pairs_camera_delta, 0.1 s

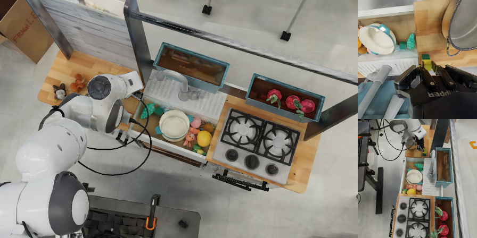R -182 -110 1261, 13 -6 99, -91 -40 10, 28. Camera 1267, -1 -22 -97

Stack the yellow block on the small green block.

position x=-1 y=+2 z=+9 rotation rx=+0.0 ry=+0.1 rz=-0.1 grip=-28
